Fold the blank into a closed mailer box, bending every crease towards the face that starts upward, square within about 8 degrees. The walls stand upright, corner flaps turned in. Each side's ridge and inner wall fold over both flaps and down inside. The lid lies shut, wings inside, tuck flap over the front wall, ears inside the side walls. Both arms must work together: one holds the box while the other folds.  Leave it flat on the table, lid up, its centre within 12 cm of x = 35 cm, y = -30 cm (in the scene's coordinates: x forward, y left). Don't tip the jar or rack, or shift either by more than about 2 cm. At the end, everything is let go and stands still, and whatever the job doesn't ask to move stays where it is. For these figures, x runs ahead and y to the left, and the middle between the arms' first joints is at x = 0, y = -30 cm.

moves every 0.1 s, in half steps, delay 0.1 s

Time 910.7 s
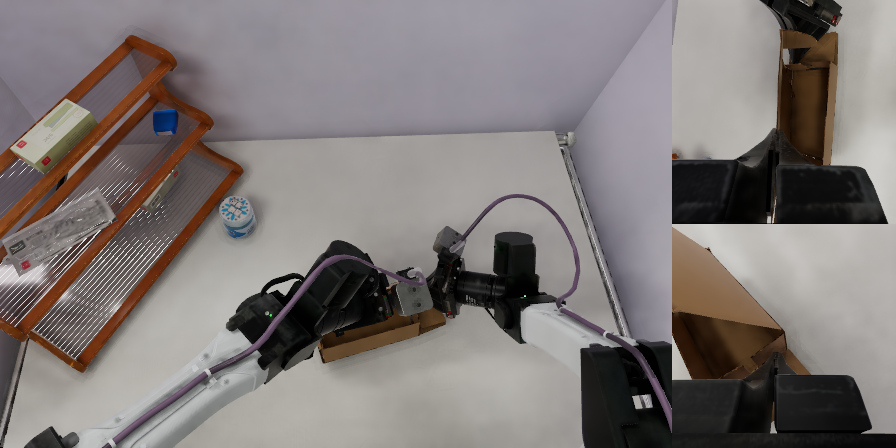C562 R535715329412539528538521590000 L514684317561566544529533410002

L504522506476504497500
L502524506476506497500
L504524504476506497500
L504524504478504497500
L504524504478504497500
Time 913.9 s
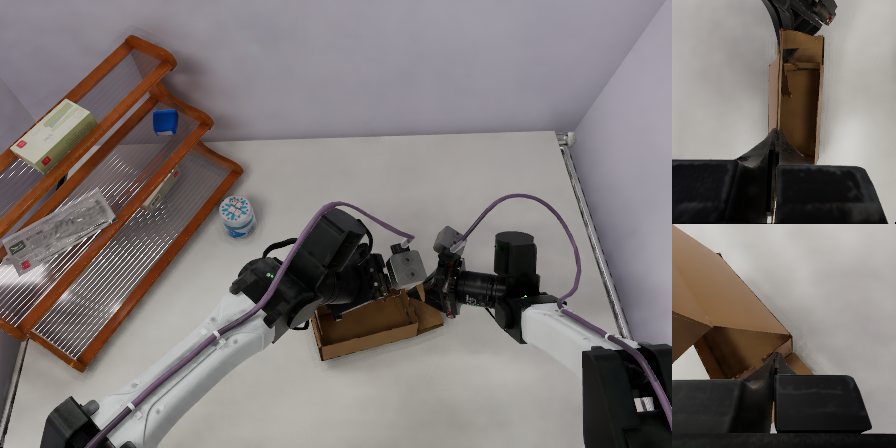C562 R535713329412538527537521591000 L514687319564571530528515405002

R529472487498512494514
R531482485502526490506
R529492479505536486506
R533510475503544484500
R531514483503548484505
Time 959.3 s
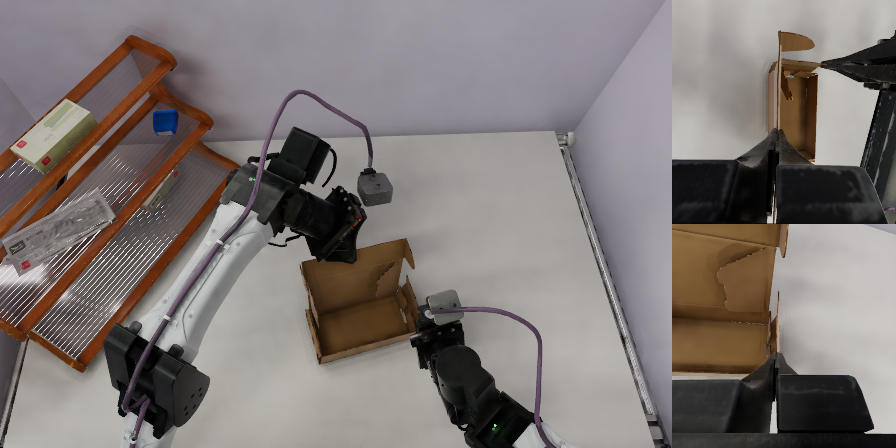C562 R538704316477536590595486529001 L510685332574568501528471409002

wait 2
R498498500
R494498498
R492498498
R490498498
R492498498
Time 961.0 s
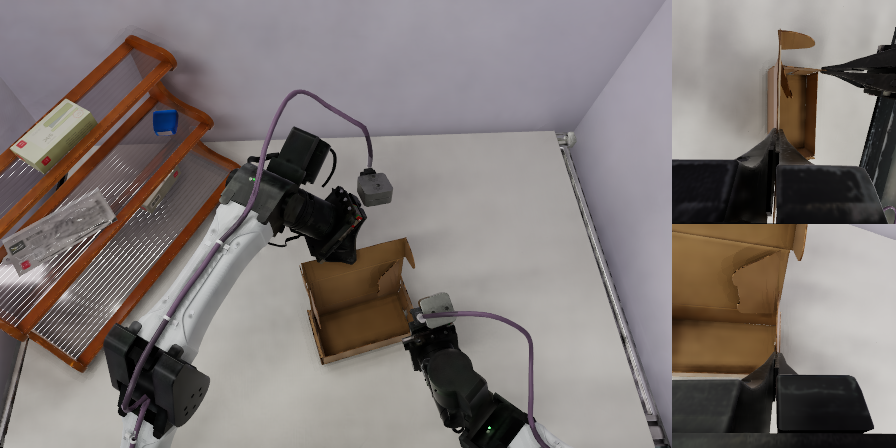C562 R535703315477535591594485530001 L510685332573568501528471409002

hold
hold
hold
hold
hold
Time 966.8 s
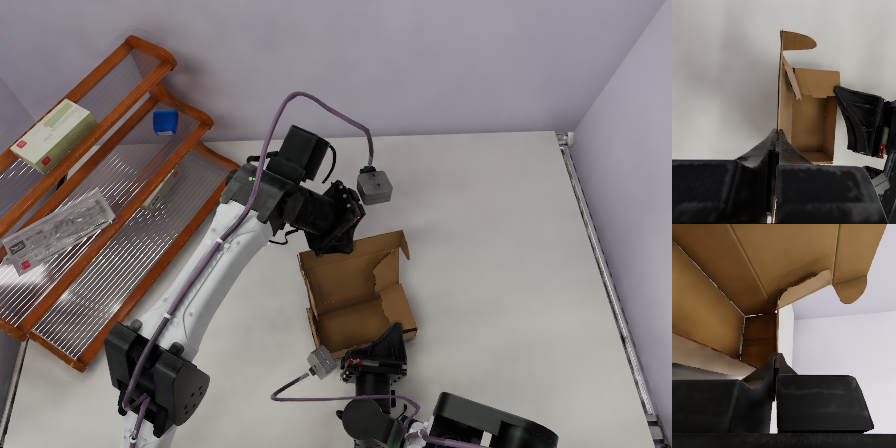C562 R526712313504510599522403509001 L509687338571570508529481406002

hold
hold
hold
hold
hold
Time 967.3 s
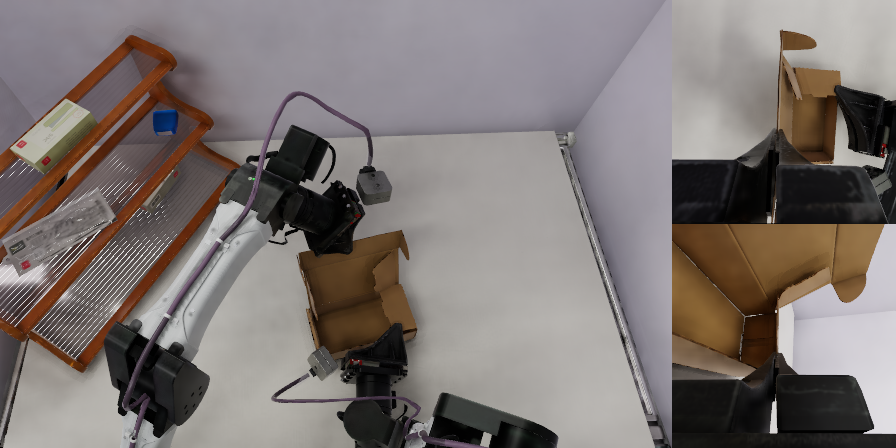C562 R526712312504510599522403509001 L508687338571570508529481406002

R504498500498500498514
R504496502498500498508
R504494494498500498506
R507490486
R507488480
R509488476
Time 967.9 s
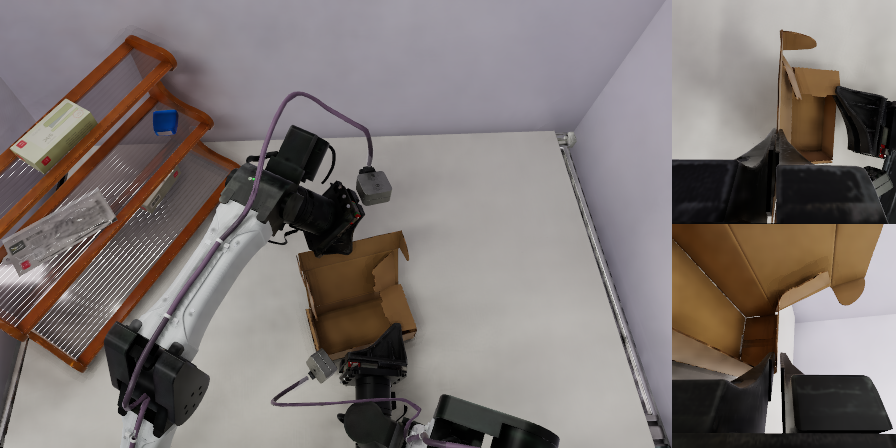C562 R525711312501510600522403509009 L508687337571570508529481406002

R513492477498506498500
R519494475498510496500
R525490483493512512505
R530486491491516528505
R534484498486518541508 L502498502
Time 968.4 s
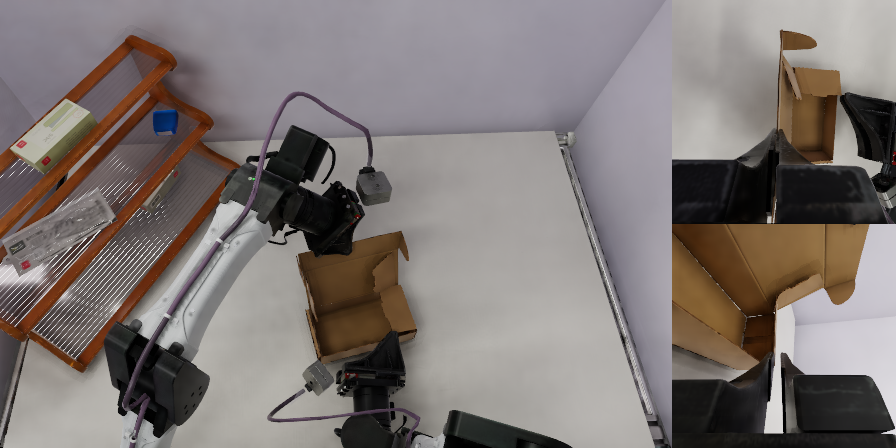C562 R524709308499511599525404511011 L508687337571570508529480406002

R536488500484518545500
R538500502480518545507
R534504504478516545500
R530504505478514547507
R524498505478514549505
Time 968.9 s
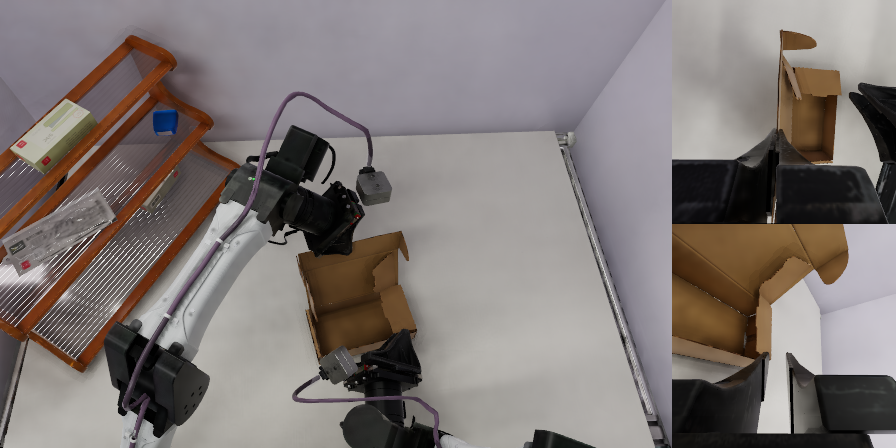C562 R527704307500518598554417515022 L508687337571570508529480406002

R520492507480514551507
R518490507480514551500
R518492511476510549507
R517496515474506545505
R515496519472502543508
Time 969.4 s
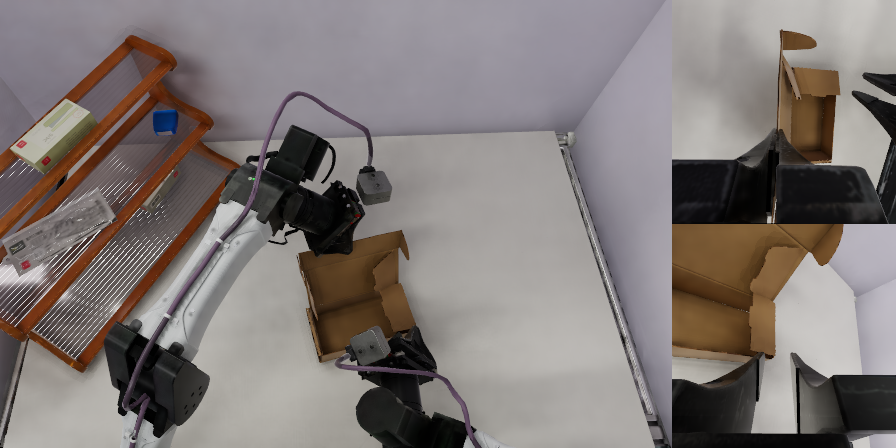C562 R530702308497529596577440520031 L508687337571570508529481406002

R511496519470500543506
R507496516470498543508
R505494516470498543505
R503494516470496543508
R501494516468496543505
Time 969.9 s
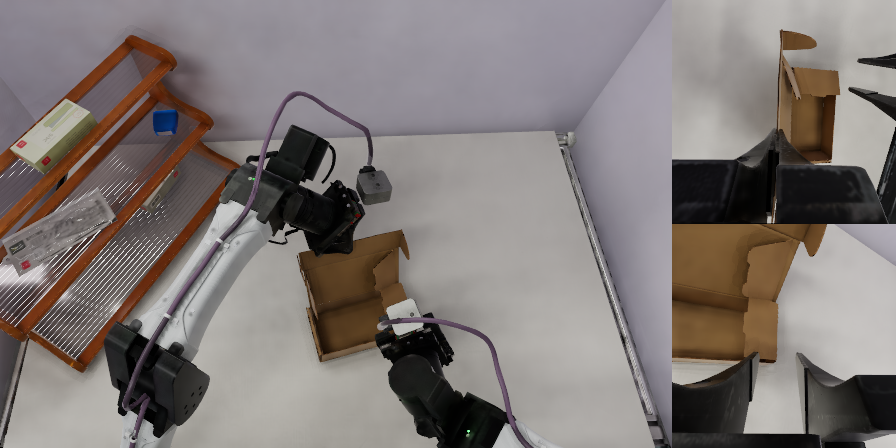C562 R533701312488541590589465528043 L508687338571570508529481406002

R495496520472496537500
R489498522477498531500
R487500521483498525500
R487502521485500519500
R491504524487502515500
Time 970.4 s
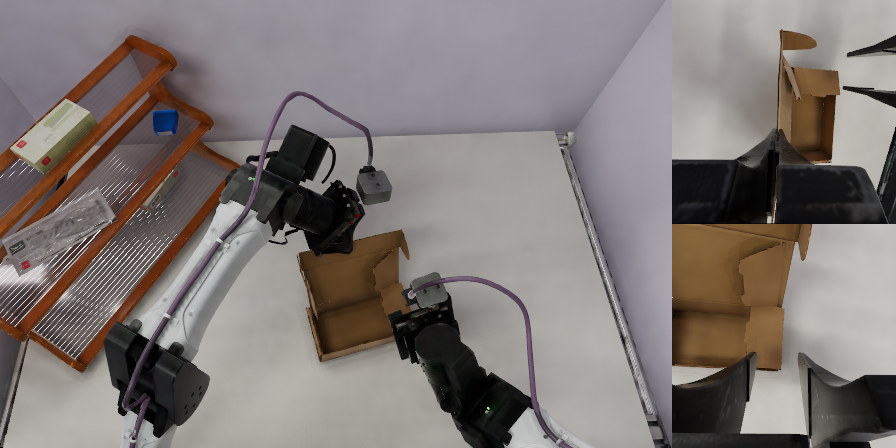C562 R533702316477549584593486533047 L508687338571570508529481406002

R491498526489504516500
R493492530491506516500
R493488530493506516500
R493486530495506514500
R495484524497506512500
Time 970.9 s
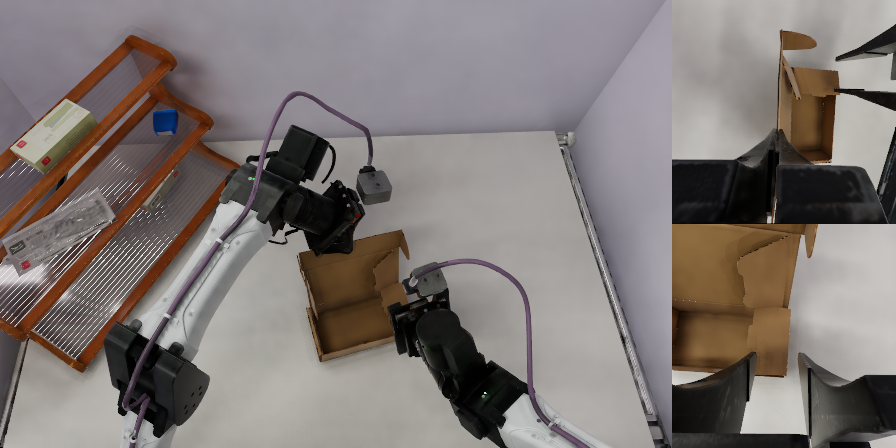C562 R532705318474553580593494535047 L508687338571570508529481406002

R497482520500506510500
R499480518502506508500
R499480518502506508500
R501480518502508506500
R503482518502508506500
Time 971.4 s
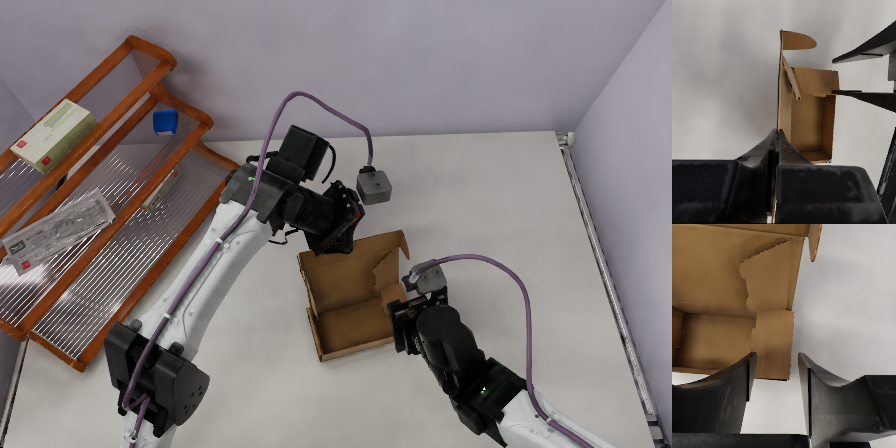C562 R531705319472554580593496536047 L508687338571570508529481406002

R503484516500508504500
R504494508
R504500502
R506508496
R508510496
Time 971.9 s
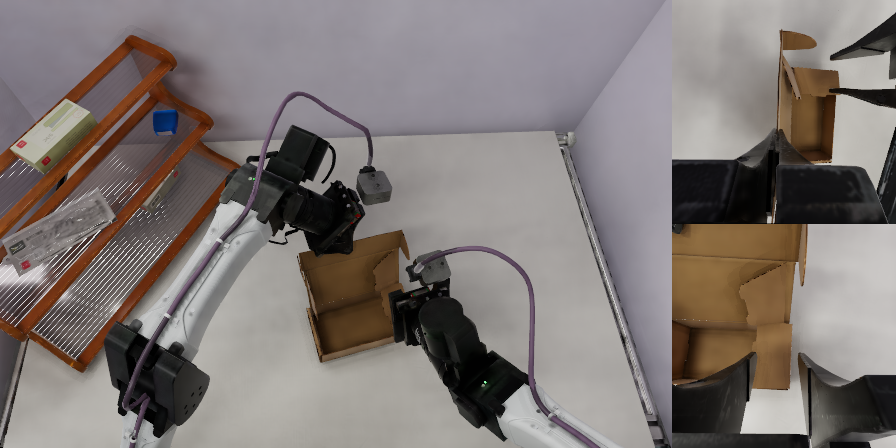C562 R531702322472551581594500533047 L508687338571570508529481406002

R506506496
R504504498
hold
hold
hold
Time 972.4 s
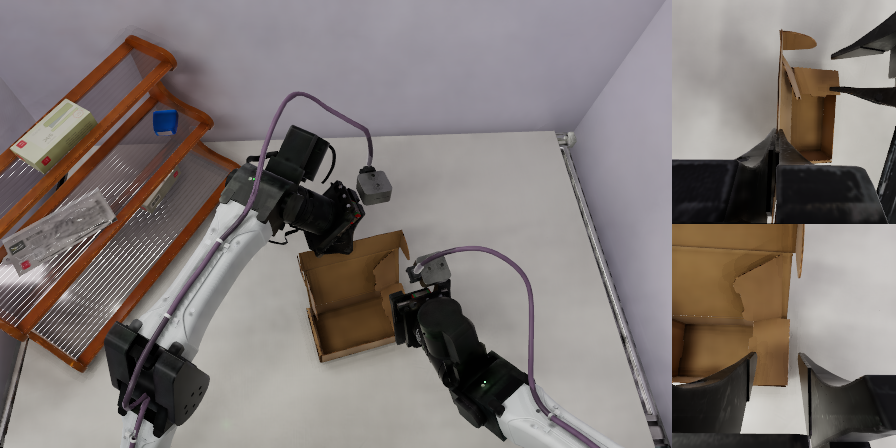C562 R532703321474553580595498532047 L508687338571570508529481406002

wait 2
R500504504
R498508508
R498512510
R493512514
R491506516506498504500
R489504518506496504500
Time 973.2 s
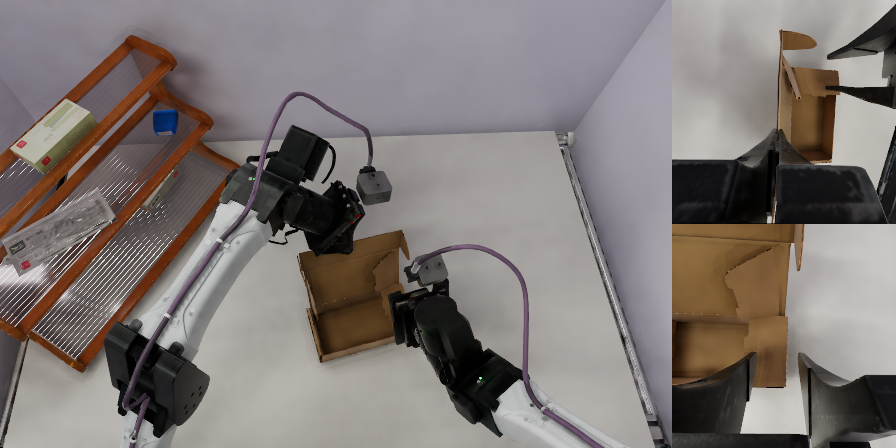C562 R532706322475555580595497531047 L508687338571570508529481406002

R489506514506496504500
R489510512506496504500
R490506506506494504500
R490510504506494504494
R492514502504494502494
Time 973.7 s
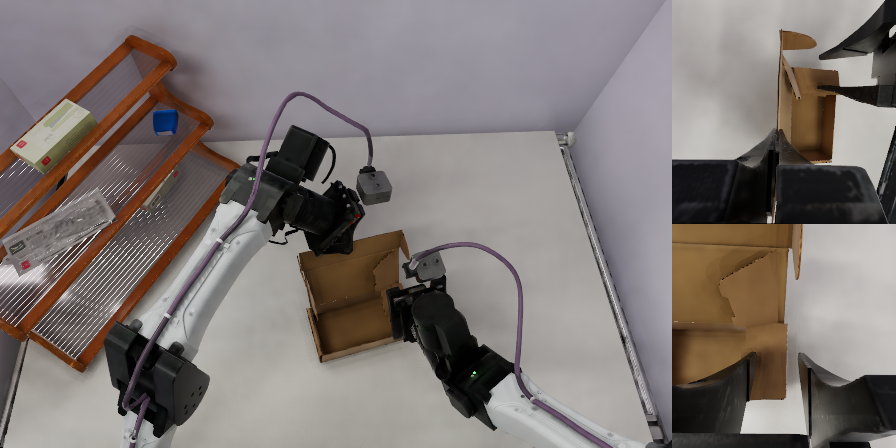C562 R531707324476554581595498530046 L508687338571570508529481406002

R494518498502494502495
R496524494
R498522492
R498526492
R499530488
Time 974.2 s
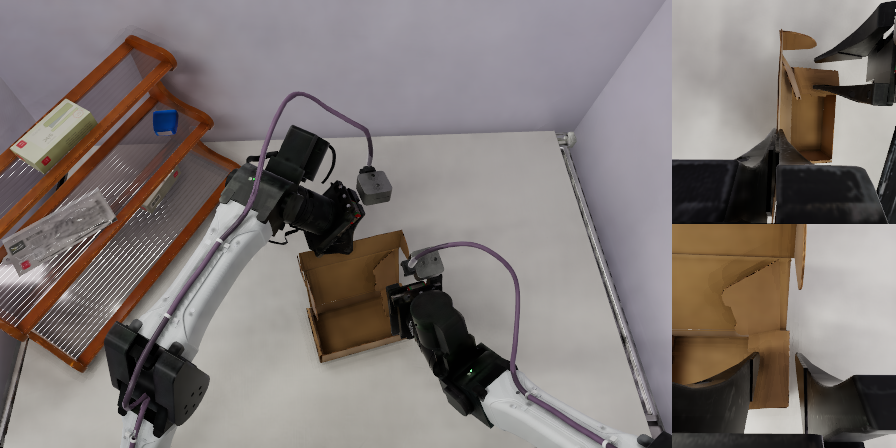C562 R530708326475552582595499530041 L508687338571570508529481406002

R501534486498494498500
R501534486498494498500
R503534486498494498494
R505534486498494500494
R505534486498494500494
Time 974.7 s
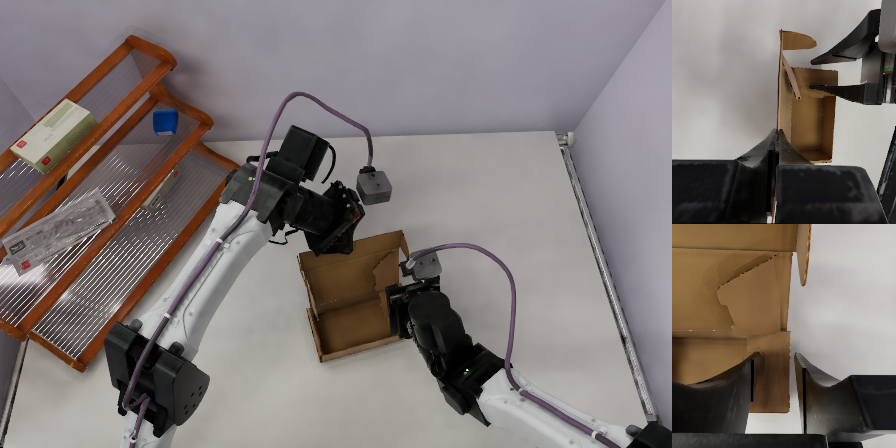C562 R530710326475552582595499530037 L508687338571570508529481406002

R505532486
R503530486
R503530486500494498500
R505532486500494498494
R507532486498494498494
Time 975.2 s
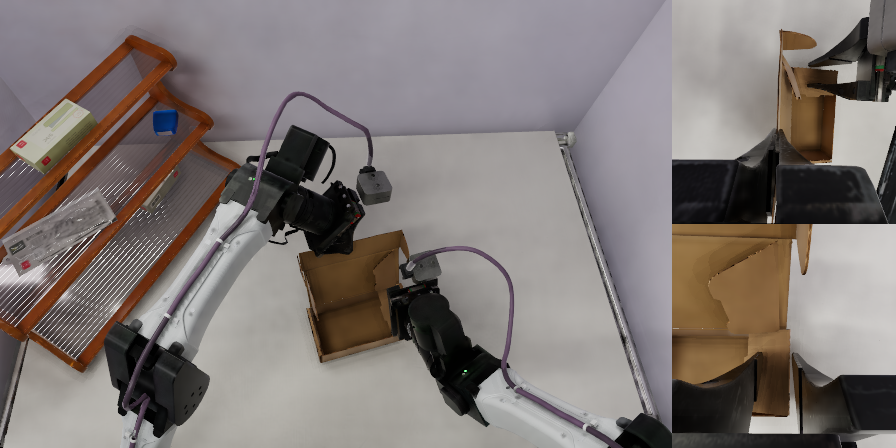C562 R530713326475552582595499530033 L508687338571570508529481406002

R509532486498494498492
R509530486498494498495
R509528486500494498494
R509528484498494498500
R509524484500492498494
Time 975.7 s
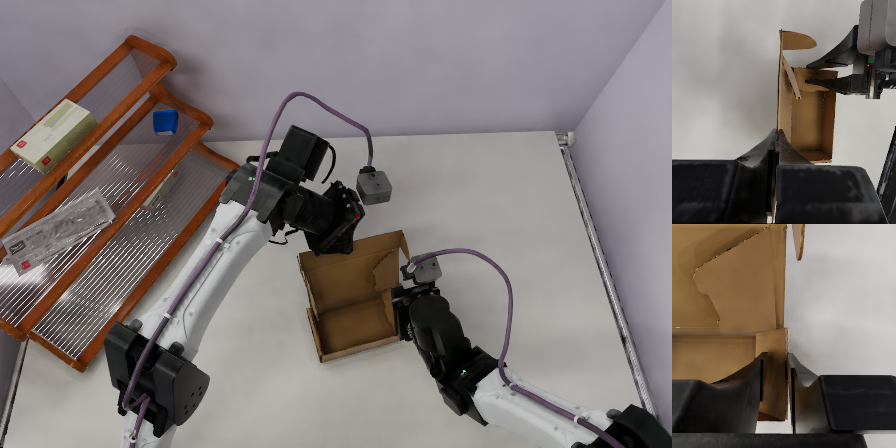C562 R531715327475552582596499529022 L508687338571570508529481406002

R509524486498492498500
R507522484498492498500
R503522484498492498500
R503520482498492498500
R503520482498492498500
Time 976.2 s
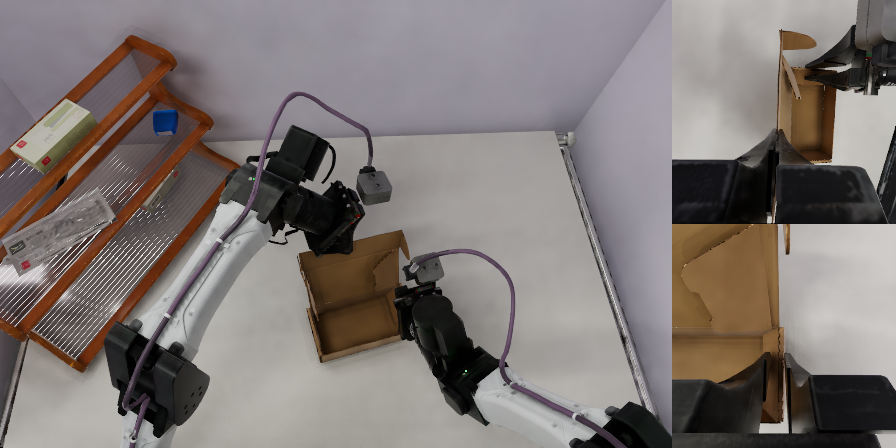C562 R532716327475552582596500529018 L508687337571570508529481406002

R503520482498492498500
R503520482498492496500
R503516484498494496500
R500508492
hold
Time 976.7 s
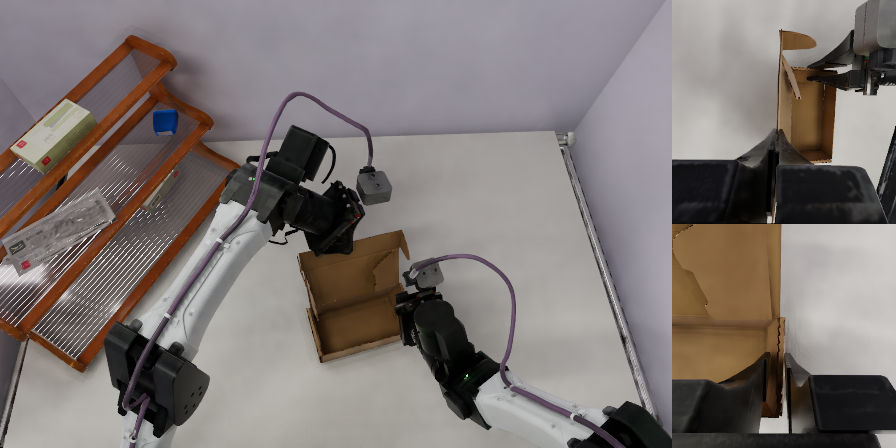C562 R533718325474553581595499532018 L508687337571570508529481406002

hold
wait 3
R502502500
R504502500
R504502500500500500495
R504502500500500500495
